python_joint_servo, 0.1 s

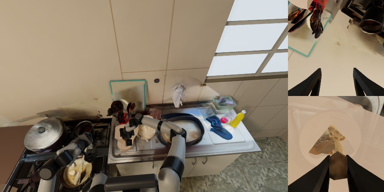R joints -68 21 -70 -86 -29 -42 -60, 403 75 239, -4 25 -97, -14 96 25, 22. L joints 40 66 120 -142 27 -41 -89, 284 262 508, 78 -2 -63, -31 86 -41, 47. Camera -129 -46 1221, 70 -4 -71, -8 -100 -2
right.servo_j([-1.183, 0.364, -1.222, -1.493, -0.511, -0.741, -1.046])
right.gripper.move(0.022)
left.servo_j([0.703, 1.157, 2.090, -2.482, 0.464, -0.720, -1.549])
left.gripper.move(0.047)

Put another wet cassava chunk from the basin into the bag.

right.servo_j([-1.169, 0.350, -1.224, -1.481, -0.528, -0.735, -1.040])
right.gripper.move(0.000)
left.gripper.move(0.048)
